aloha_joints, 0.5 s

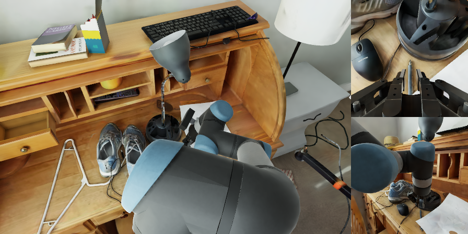R joints -221 -54 97 -135 -65 -86, 640 -243 67, 29 31 -91, 71 -70 0, 19. Camera 154 -3 876, 60 -24 -76, -37 -93 1
[-3.860, -0.940, 1.694, -2.350, -1.131, -1.507, 0.22]

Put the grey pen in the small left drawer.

[-3.831, -0.862, 1.694, -2.438, -1.141, -1.484, 0.22]
